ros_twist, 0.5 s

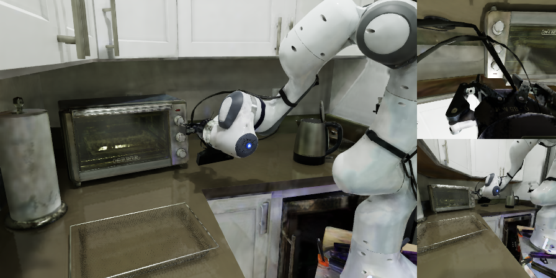R 609 -141 212, 81 -58 -4, 58 81 -1, 83. Camera 86 787 457, 43 -86 -27, -90 -44 0

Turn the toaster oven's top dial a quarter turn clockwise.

twist: {linear: {x: 0.000, y: -0.001, z: 0.000}, angular: {x: 0.00, y: 0.00, z: 0.00}}
gripper: {position: 0.083}
